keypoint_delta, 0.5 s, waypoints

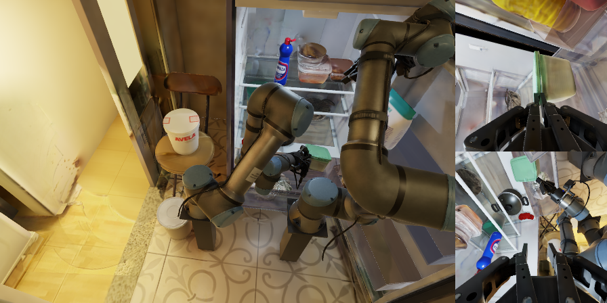R 420 525 786, -44 86 27, -42 7 -91, 36. L 399 986 801, 73 42 53, -19 88 -44, 5. Camera 1384, 0 77 64, 100 0 0

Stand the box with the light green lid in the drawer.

R500500500 L509556492477531493478544493
